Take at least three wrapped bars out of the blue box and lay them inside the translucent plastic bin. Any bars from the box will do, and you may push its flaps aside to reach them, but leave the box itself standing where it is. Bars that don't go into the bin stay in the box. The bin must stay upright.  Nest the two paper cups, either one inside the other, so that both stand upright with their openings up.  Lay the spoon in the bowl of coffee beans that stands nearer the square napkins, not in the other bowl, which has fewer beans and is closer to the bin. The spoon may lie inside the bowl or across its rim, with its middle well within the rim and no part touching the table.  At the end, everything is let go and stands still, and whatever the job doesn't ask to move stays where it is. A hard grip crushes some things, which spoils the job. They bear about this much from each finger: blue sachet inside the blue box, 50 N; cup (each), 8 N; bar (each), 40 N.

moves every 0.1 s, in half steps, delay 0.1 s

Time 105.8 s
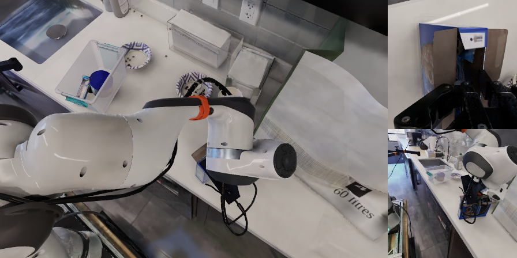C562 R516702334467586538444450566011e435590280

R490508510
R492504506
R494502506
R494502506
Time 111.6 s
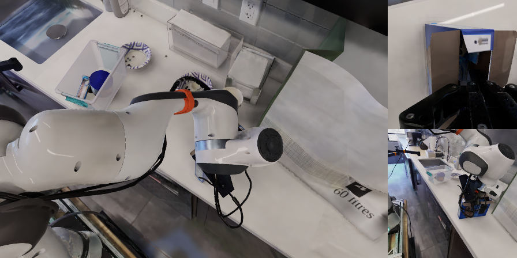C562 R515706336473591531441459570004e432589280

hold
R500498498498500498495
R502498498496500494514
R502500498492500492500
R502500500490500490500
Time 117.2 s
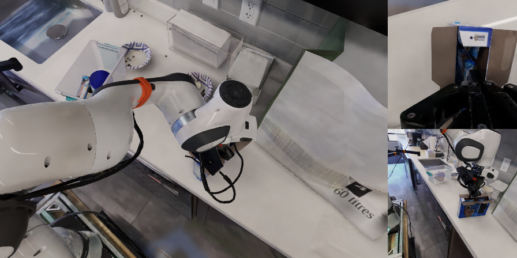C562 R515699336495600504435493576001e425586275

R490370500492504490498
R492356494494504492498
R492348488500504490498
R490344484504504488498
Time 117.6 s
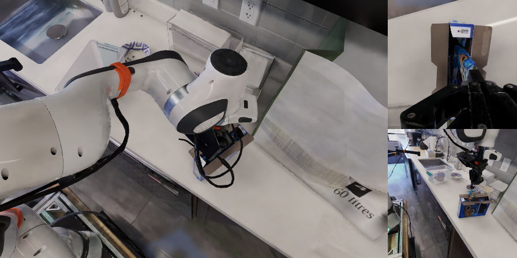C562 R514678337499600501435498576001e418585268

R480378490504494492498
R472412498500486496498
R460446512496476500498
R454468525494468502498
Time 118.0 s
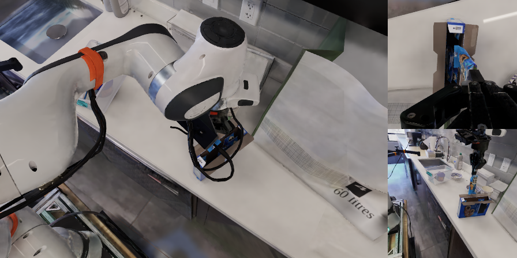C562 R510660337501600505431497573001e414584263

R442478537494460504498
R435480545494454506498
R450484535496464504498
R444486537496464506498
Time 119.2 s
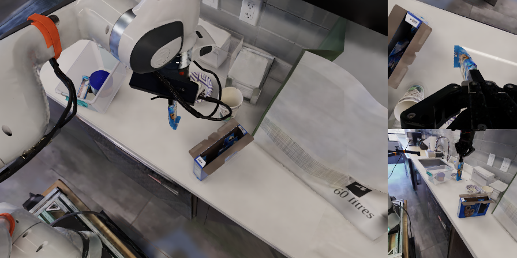C562 R484655353492600497404493527001e412584264

R447506545498464508498
R441510549498460508498
R455510543498468508498
R449512547498464508498
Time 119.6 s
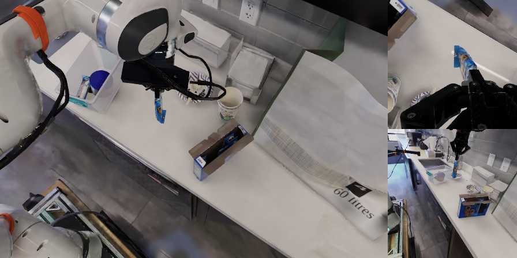C562 R473655359489599494401489506001e412584266

R443514551496460508498
R455512543498468508498
R447512547496466508498
R441514551496462508498
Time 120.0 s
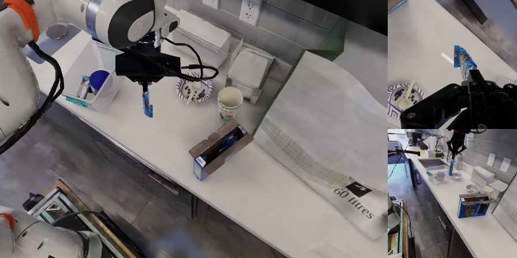C562 R466656364487599491401486491001e413584268

R455512543498468508498
R447514549498464508498
R443514551496460510498
R455512543498468508498
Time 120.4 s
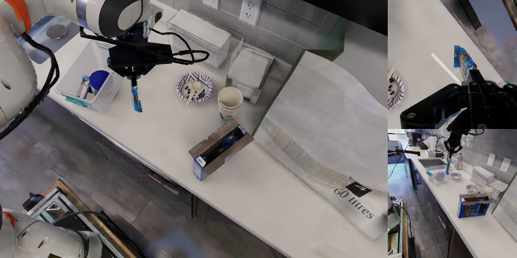C562 R457658370486598487405483473001e413584272

R449512549496464508498
R443514553496460508498
R453512545498468508498
R447514551498466508498
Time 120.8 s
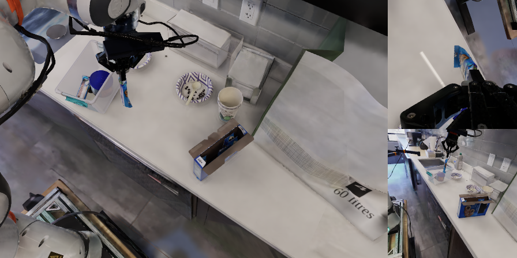C562 R447659376485597482414478454001e413585277

R441514553496462508498
R455512545496468508498
R447512551496464508498
R441514555496460508498
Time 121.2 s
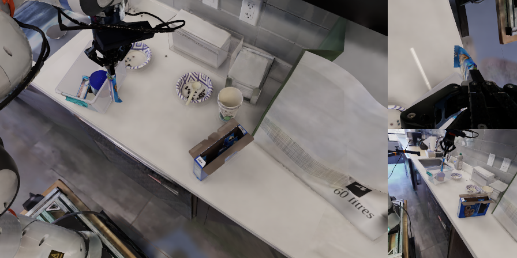C562 R439660381485597479423475442001e414586282

R453512547498468508498
R445512553498466508498
R441510555496462508498
R453508547498468508498
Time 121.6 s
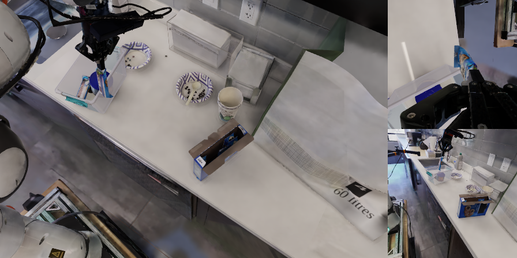C562 R431662387486596475435472429001e413587288

R445510553496464508498
R441510557496460508498
R453508549496468506498
R447510555498468506498
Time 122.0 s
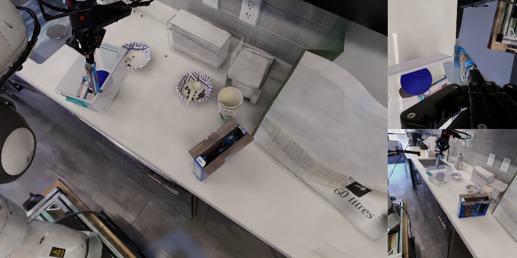C562 R421662392487595471451469419001e413590295

R443510557498466506498
R451510553498468506498
R443510557498478502498
R441512559498486500498
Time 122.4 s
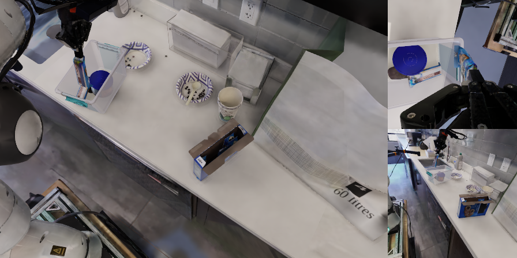C562 R412662398488594469466466412001e412593302

R441512561498492498498
R453512553
R461516546
R470520540
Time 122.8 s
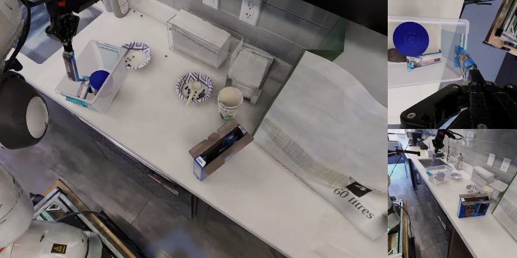C562 R402663405488594467472465410001e411597309

R474522536
R478520530
R480518526
R484516524
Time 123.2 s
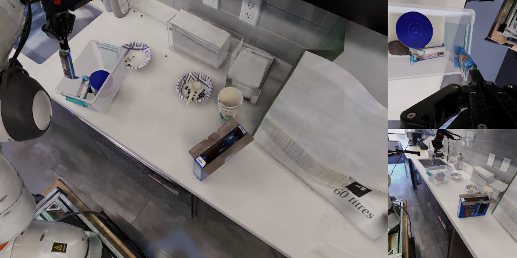C562 R398665408488594467472465410001e410599313

R484514522
R486514520
R486516520
R488514518
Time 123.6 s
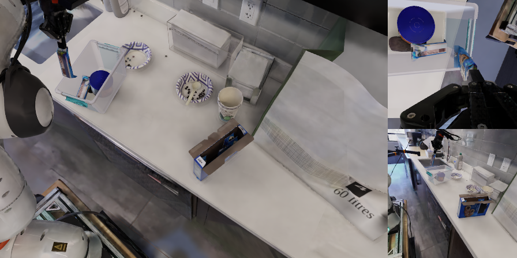C562 R396666410488594467472465410001e410601315

R492514514
R496512512
R500510510
R502508508
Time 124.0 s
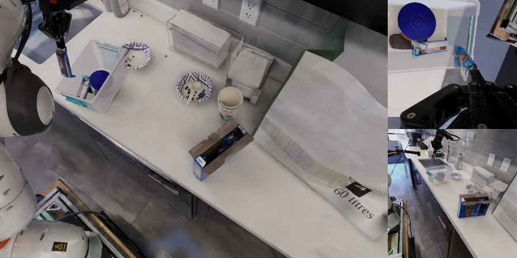C562 R395667411488594467472465410001e409601316

R502508508
R502508508
R502506506
R502504504
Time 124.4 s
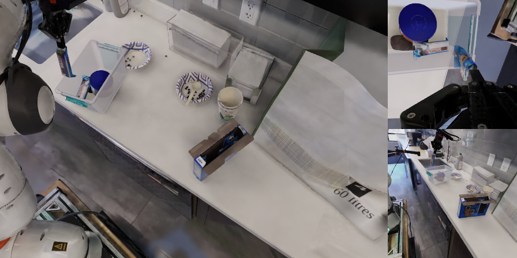C562 R394668412489594467470465411001e409602317

hold
hold
R504498498
hold
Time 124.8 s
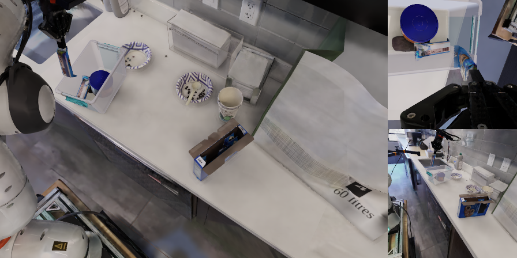C562 R395668413490594467470466411001e409603317

hold
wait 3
R500528500494498504498
R500558502488498506498
R500558504488498506498
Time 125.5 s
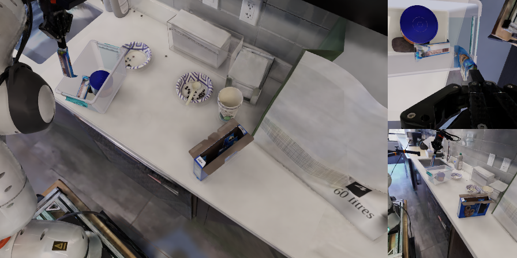C562 R395669412490594466469465412001e409603318

R498578508486498508498
R498586512484498510498
R496564512488498508498
R496566514488498510498
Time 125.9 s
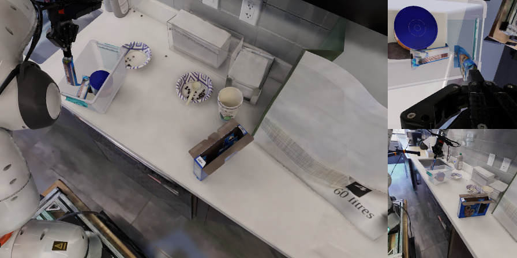C562 R395680412489591459470458414001e409607322

R496566514488498510498
R496548512492498510498
R496550510492498510498
R496548508494500510498
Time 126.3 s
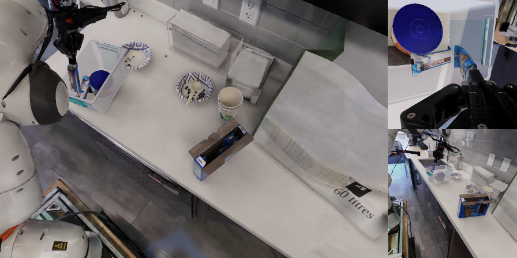C562 R395689413489588454470453417001e410613327

R496544508496500510498
R496542508496500510498
R496538510498500510498
R494532512500500510498
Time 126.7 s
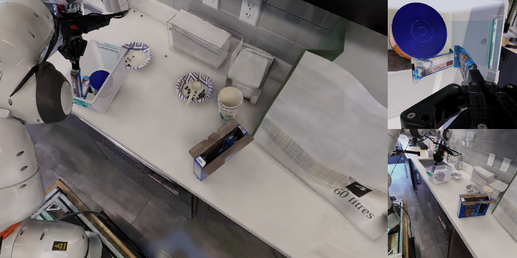C562 R395696412488586451471450419001e410616330

R494528512500500510498
R494526514502500510498
R494524514502500510498
R494524514504500510498
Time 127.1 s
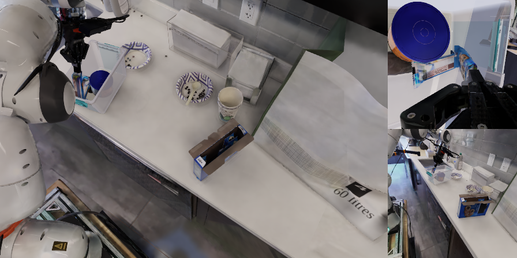C562 R396699412488585449471448420001e410618331

R492524514504502508498
R492520514504502508514
R492514512504502508513
R492510512504502508512
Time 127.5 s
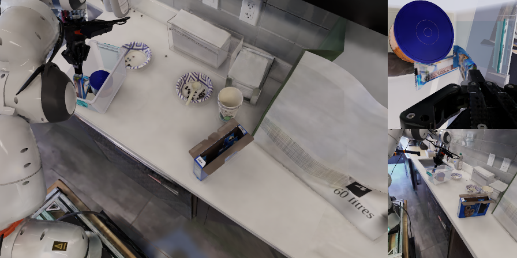C562 R396702412488585449472448420012e410619332

R492508512504502508500
R492508512504502508500
R492508512504502508500
R494508508504500508500
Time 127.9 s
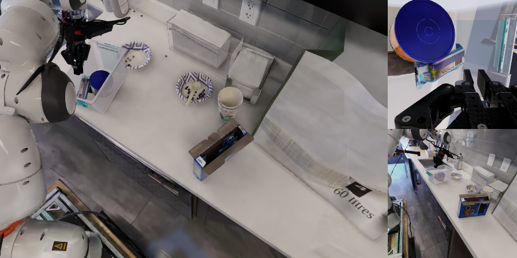C562 R395702413487585449472448420015e410619332

R498506506502500506500
R498504502
hold
R496500498
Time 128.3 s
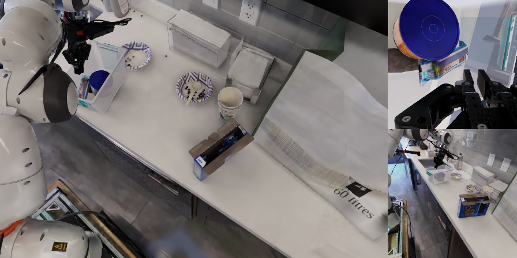C562 R395703414484585450473448419015e411619332

R496500498
hold
hold
hold
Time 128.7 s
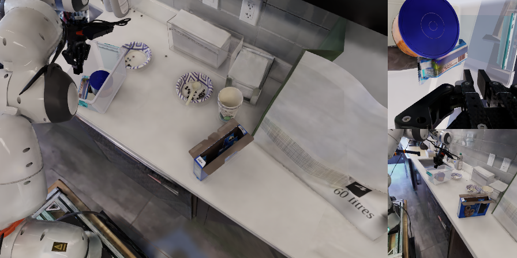C562 R394703414484585451473448419015e411619332

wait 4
R506476510502500498500
R510452520504500498500
R532426516512500496500
R556408503516500492500
R578420479512512492500
R592440459508524494500
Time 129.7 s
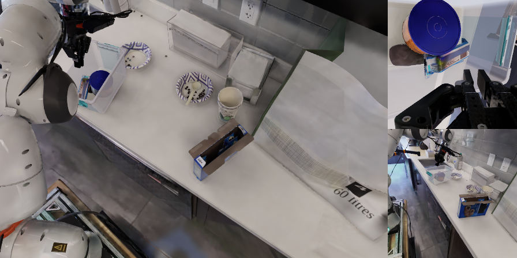C562 R398695417484588456472453416015e412617331

R583468451504526496500
R579486443500536496500
R573494439498544498500
R549496449498538498500
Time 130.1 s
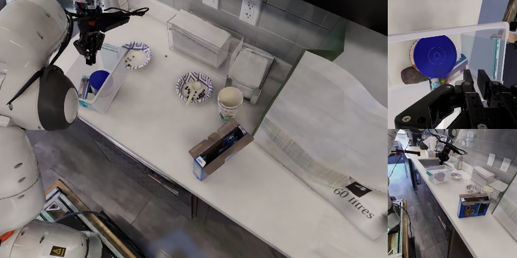C562 R412690413480590461461456419015e417609324

R551492447500542498500
R555488445500546498500
R541488453500538498500
R551486449500540500500
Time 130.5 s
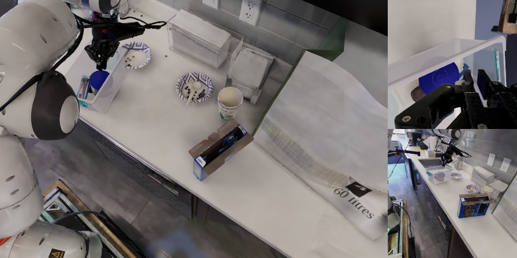C562 R421690408473589464446455429015e420604318

R557486447500546500500
R543488457500538498500
R551488453500542498490
R555488451500544498491
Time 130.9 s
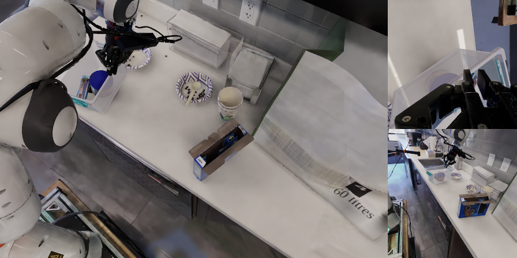C562 R432690402466589470432455442012e422600311

R540488460500536500493
R549488455500540500500
R555486455502546500500
R542488463502538500500
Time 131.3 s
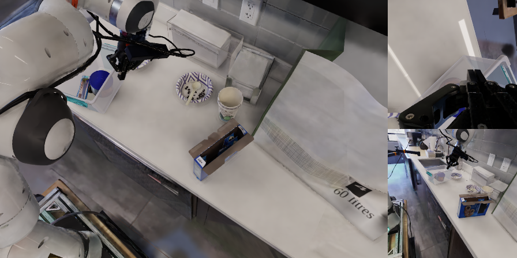C562 R441690397461589477422455456005e424597306

R550486459502542500494
R553486455500546500514
R540486466500538500500
R548486461500540500500
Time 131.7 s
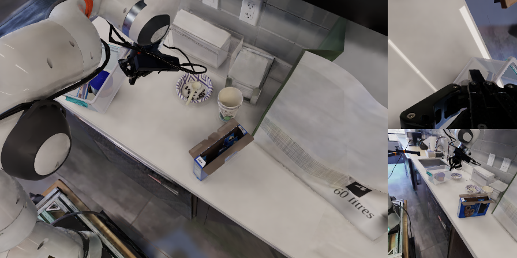C562 R450689392457589485415455472012e425594301

R556486459500544500493
R542486467500536500486
R550486463500540500489
R556484461500546500500
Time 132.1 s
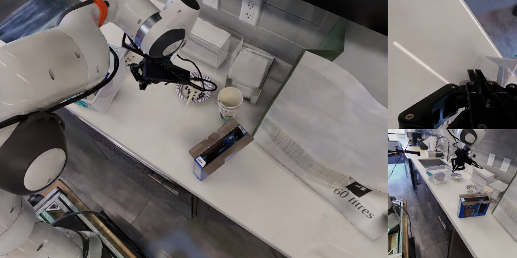C562 R458689388455589492412455486006e426593297

R540486470502538500500
R548484465502540500500
R554484463502544500494
R542486471500536500514
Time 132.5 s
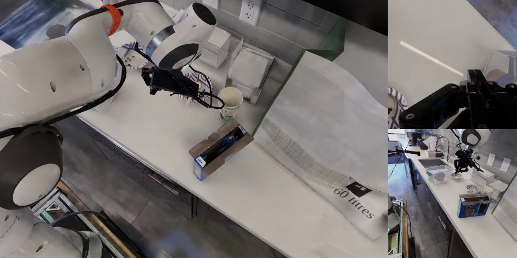C562 R467689383455589501411455503004e427591293

R550484467500540500500
R556484465500546500500
R542486473500538500493
R550484467502540502486
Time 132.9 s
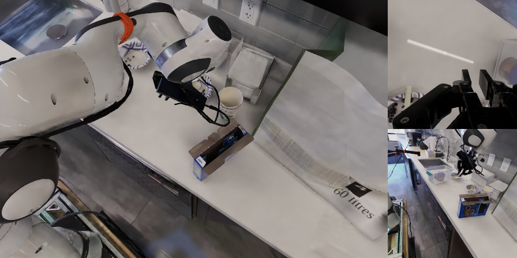C562 R477688378456589509413455520018e427590290

R556484465502544502489
R544484473502536500500
R550484469500540500500
R556484467500544500500
